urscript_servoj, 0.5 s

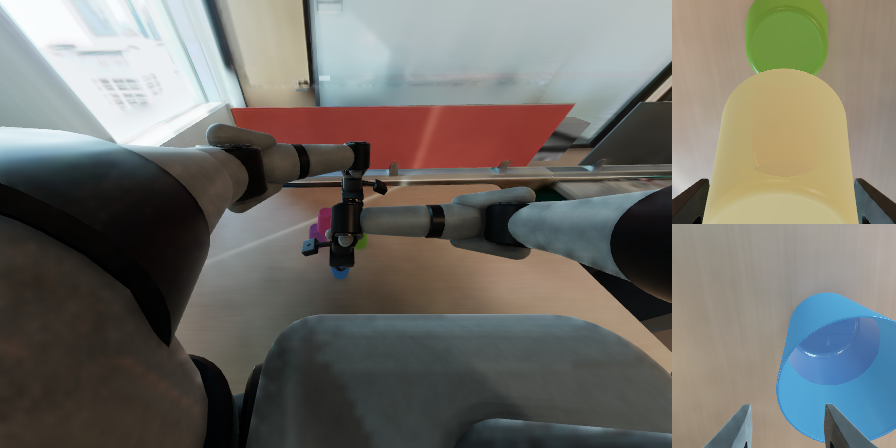R joints -51 16 -78 -110 11 82 -35, 380 48 117, 4 4 -100, 100 -1 4, 31. L joints -69 11 -71 -72 -1 50 -68, 563 7 187, 1 -2 -100, -100 0 -1, 60. Torso joints 640. Base. Camera 64 60 628, 69 0 -72, 0 -100 0
servoj([-0.8855, 0.2820, -1.3568, -1.9142, 0.1893, 1.4341, -0.6105]) # right
rq_move(167) # right
servoj([-1.1958, 0.1852, -1.2325, -1.2524, -0.0137, 0.8724, -1.1878]) # left
rq_move(84) # left
set_torso([0.640])
set_base([0.000, 0.000, 0.0000])

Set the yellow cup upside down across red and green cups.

servoj([-0.9177, 0.2495, -1.3850, -1.8522, 0.2770, 1.4161, -0.5420]) # right
rq_move(165) # right
servoj([-1.1761, 0.1727, -1.2403, -1.2343, -0.0281, 0.8724, -1.1776]) # left
rq_move(98) # left
set_base([0.000, 0.000, -0.0001])
